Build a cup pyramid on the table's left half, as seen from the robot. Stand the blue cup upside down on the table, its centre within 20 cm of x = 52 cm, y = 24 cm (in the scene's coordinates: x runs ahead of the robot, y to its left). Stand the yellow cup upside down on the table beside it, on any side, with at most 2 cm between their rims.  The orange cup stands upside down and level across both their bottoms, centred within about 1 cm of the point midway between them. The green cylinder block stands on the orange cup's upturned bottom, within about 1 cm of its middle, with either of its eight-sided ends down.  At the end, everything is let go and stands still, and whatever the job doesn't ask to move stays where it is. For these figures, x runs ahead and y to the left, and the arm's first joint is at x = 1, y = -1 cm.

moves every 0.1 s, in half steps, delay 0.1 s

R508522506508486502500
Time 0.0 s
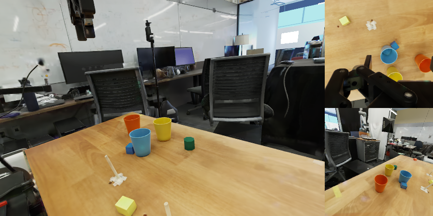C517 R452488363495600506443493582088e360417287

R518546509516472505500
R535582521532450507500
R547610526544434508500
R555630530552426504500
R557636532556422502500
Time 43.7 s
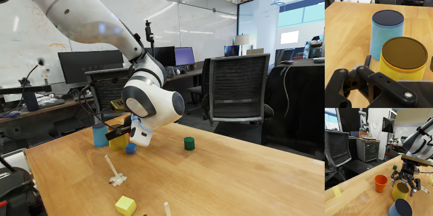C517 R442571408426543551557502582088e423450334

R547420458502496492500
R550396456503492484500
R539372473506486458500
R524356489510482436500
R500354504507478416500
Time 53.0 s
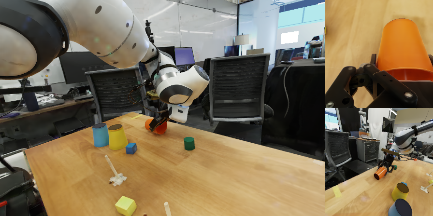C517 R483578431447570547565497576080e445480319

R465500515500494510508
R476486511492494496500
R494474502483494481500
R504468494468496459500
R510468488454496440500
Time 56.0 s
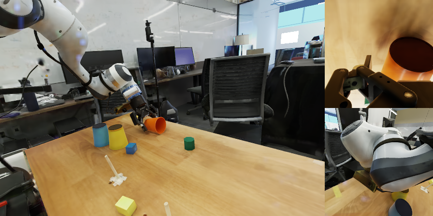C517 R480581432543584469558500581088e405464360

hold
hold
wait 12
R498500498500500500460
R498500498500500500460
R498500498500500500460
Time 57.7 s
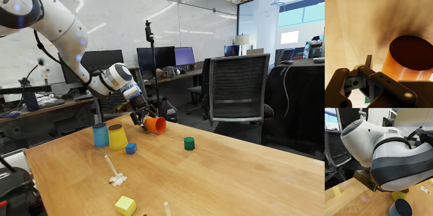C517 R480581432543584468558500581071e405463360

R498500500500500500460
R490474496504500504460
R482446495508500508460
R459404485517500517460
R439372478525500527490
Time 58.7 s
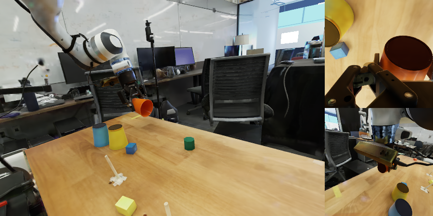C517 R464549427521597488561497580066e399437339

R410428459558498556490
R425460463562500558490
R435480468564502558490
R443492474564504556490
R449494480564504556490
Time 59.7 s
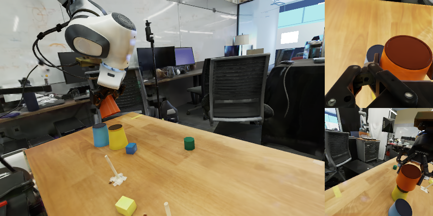C517 R431541414446564554566493575066e398425316

R494520510545506540490
R507530516533506529490
R515532521525506521490
R523528523518506511490
R529524527514508507490
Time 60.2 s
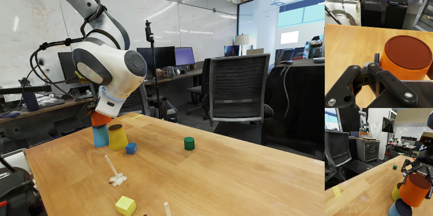C517 R427547412437547562567494574066e406428317

R535516527512508504490
R539512527510508502490
R541508527510508500490
R541504525508508500490
R541502525508508500490
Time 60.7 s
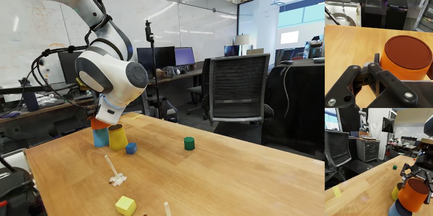C517 R426549412436545562567493574066e409430318

R541502525508508500490
R541502525508508500490
R541502523508508500490
R535504519506506500490
R526506511
R514506505
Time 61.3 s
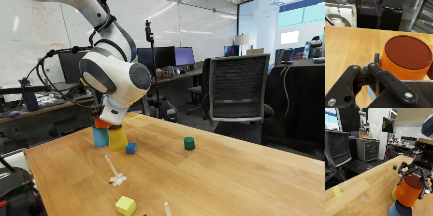C517 R430549415438543566569491571066e411431318

R504502504
hold
R496496500
R496496498
R494496498
R494496498
R494496498
R496496498
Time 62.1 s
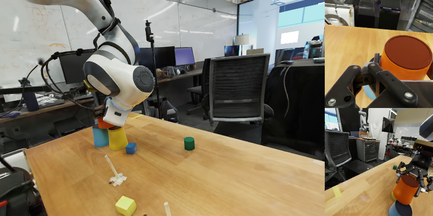C517 R431550415438542566570491571066e412433318

R496496496
R498496496
R498496496
R498498496
R498500494
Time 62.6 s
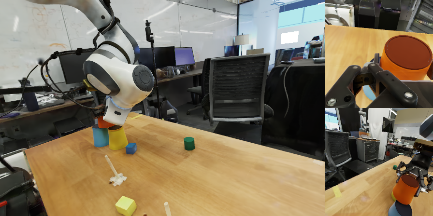C517 R431550416438542566569490571066e412432318

R496502494
R496502494
hold
hold
hold
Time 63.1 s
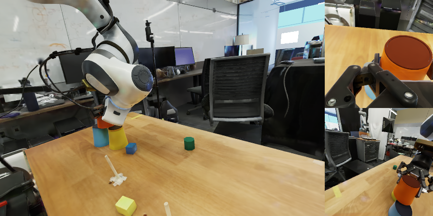C517 R431550415438543566570491571066e411432318

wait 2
R502508502
R502514502
R502516502
R502516502
R502514504500500500523
R502514504500500500523
R502514506500500500523
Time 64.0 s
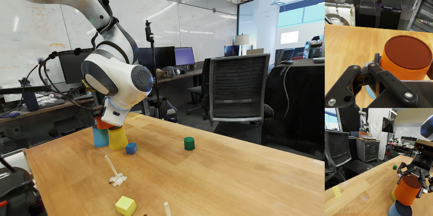C517 R430550414438543566570491571072e411432318

R504514506500500500516
R508504496500500500507
R515492485
R525472471
R531454461
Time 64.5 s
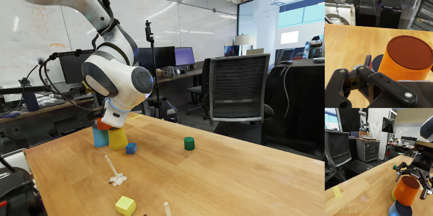C517 R432551413439543566570492571088e411432318

R550436446498498496500
R568424434492498494500
R604442434477498483500
R630464439463498475500
R646492453453500468500
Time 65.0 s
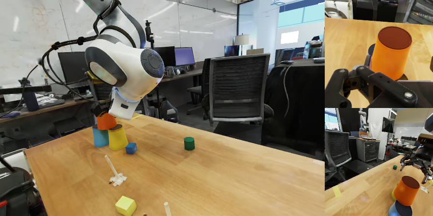C517 R449544403444555562571492571088e409430315

R657516464447502462500
R659534474444504458500
R661544480444504458500
R663552480444504458500
R669556478444506458500
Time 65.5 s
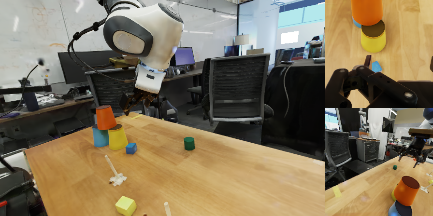C517 R477549396465585539571497570088e411432318

R673556476446506458500
R675556476446508458500
R673558478448508458500
R669562478450508456500
R636572485461504465500
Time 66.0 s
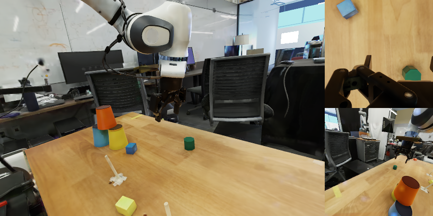C517 R505558390491599510574500567088e417441328

R604578492471504475500
R568558496481502485500
R548534496490500490500
R534512497494500494500
R526498497496500496500
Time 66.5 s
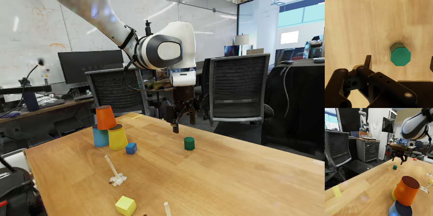C517 R513567390498600501575501566088e421449334

R520494495
R516496495
R512500496
R506504496
R502504496
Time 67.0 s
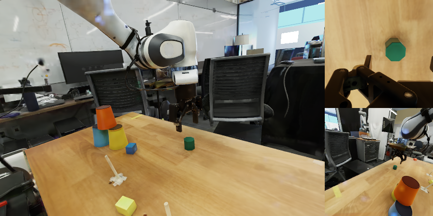C517 R516566390500600500575500566088e422450335

R500502496
R498500496
R498496498
R498496498
R496498500
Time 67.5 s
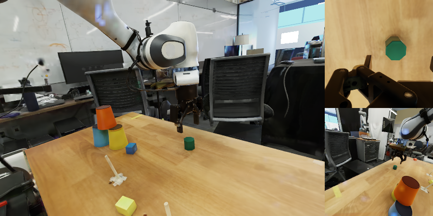C517 R516567389500600499575501566088e422451335

hold
R496500502
R496500502
hold
hold
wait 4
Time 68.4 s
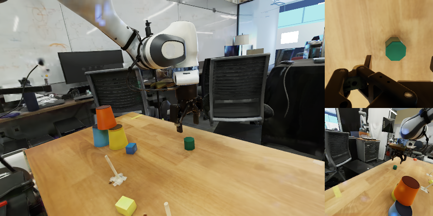C517 R516567389500600499575501566088e423451335

hold
R498522498500500500475
R498546496500500500475
R500570498500500500478
R504586500502498498488
R508582504
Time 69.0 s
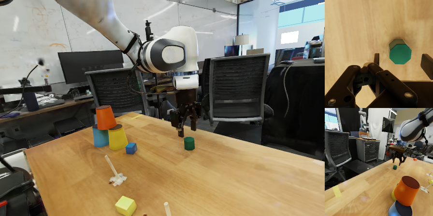C517 R515575388498600498575503566063e424453336

R510570506504498496500
R510544506504498496500
R512522508504498496500
R514508509506500496500
R514502511506500494500
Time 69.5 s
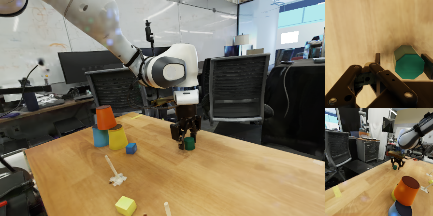C517 R514582388498600497575504566063e426457337

R514500511506500494500
R512502512506498496500
R508502508504498498460
R504504506504500498460
R502504504502500500460
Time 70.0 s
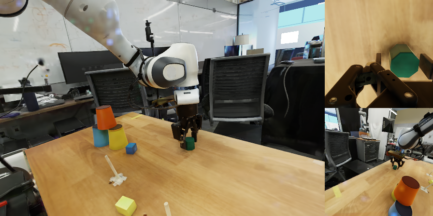C517 R516581389500600499575501566051e426457337

R500504502502500500460
R488476502500498500460
R478448505500500500463
R446408514500500500463
R417370519498500500463
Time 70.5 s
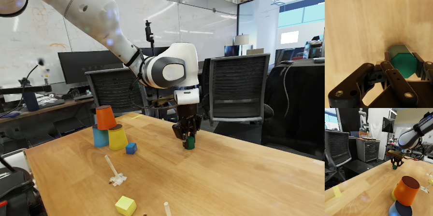C517 R516579391501600501575499567037e423454337

R385344518
R364334511496502504490
R356332501494502504490
R356338491492502504490
R351352487492502502490
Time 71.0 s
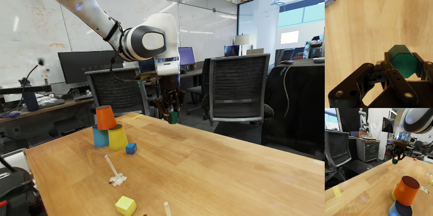C517 R499553401501600504573497568037e410439333

R349364485490502502490
R336392490490502500490
R326414494490502500490
R316446501490502500490
R312468503490500500490
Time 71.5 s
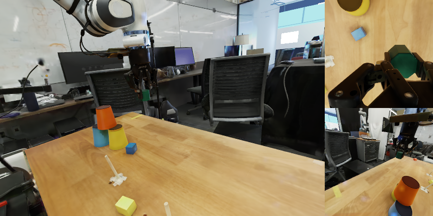C517 R472533408499600504572498570037e394426325

R314484501490500498490
R320490501492500496490
R352498495492500496490
R384502492494500494490
R429514485496502494490
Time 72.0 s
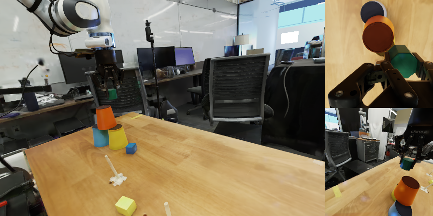C517 R438533414497600501569502572037e384421319

R461522479498504492490
R483526477498504492490
R493524474496504494490
R497520478496504494490
R499516482496504494490
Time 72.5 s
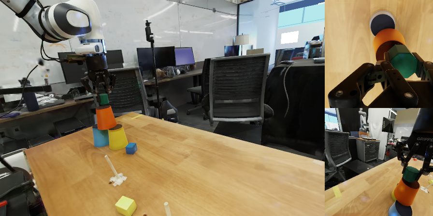C517 R435537413497600501569501572037e382421319

R501510486498504494490
R501508486496504494490
R501504486496504494490
R502504488496504494490
R502502488496504494490
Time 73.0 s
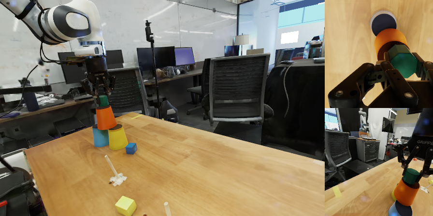C517 R435538413497600501569501572037e382421319

R502502488496502494490
R500502490498502494490
R498500492
R498498494
R498496494
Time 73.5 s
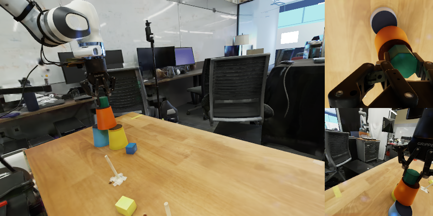C517 R435539412500600499570500571037e382421319

R500494496
R500492496
R500494496
R500496496
hold
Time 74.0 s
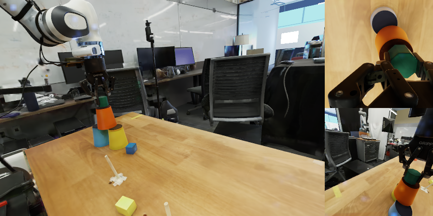C517 R435538412500600500570500571037e382420318

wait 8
R500508502
R500516502
R500516502
R502516504
R502512506500500500526
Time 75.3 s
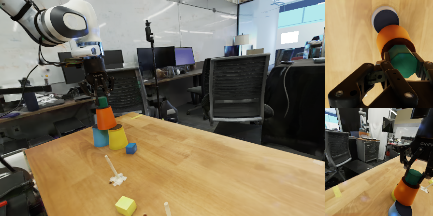C517 R434539411500600500570500571037e381420318

R502510506500500500526
R502510506500500500526
R502510506500500500520
R500498504500500500510
R498484500
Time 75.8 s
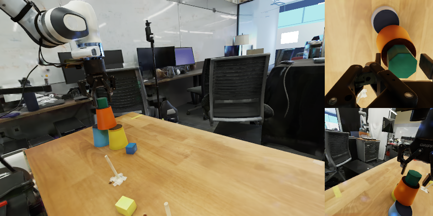C517 R435540411500600500570500571064e381420318

R498462500
R496444498
R496418496
R492400492
R494396494
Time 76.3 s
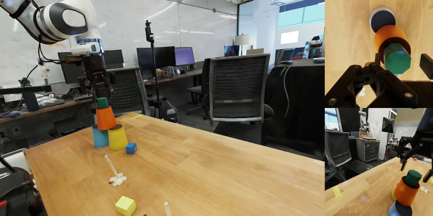C517 R435533412501600501570498571064e380420316

R496398496
R496428496
R496454494494500504500
R494476492494500504500
R494488492494498504500
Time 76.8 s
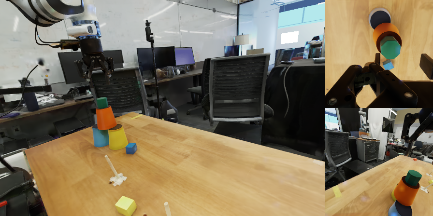C517 R436522413502600502571498571064e378418312

R494490492494498504500
R494488492494498504500
R496488496
R498492500
R498496502
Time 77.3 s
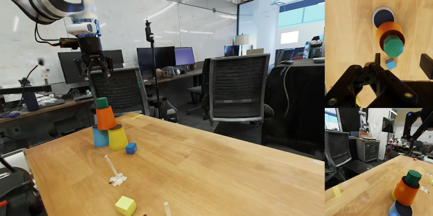C517 R435520411500600499570500571064e378418312

hold
hold
R498504502
R498504502
R498502502
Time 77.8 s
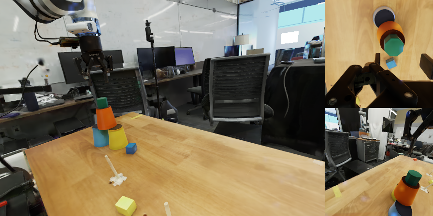C517 R435520411500600499570501572064e378418312

hold
hold
hold
hold
hold
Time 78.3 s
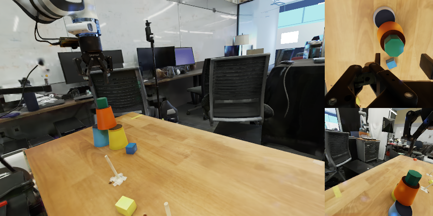C517 R435521411500600499570501572064e378418312

hold
hold
hold
hold
hold
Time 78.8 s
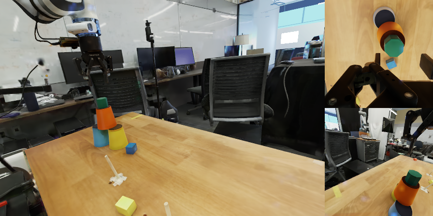C517 R435520411500600499570501572064e378418312

done
